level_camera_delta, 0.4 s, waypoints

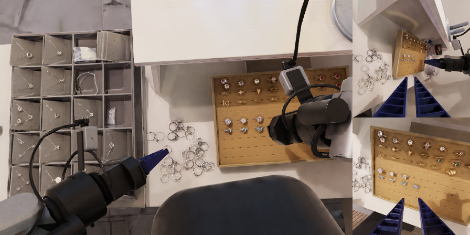R 214 996 210, -22 95 23, 94 14 32, 28. L -28 943 149, 72 41 56, 52 -85 -4, 14. Camera 1113, 0 97 22, 100 0 0

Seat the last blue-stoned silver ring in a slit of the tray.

R514497501500497502499 L500500500500500500499
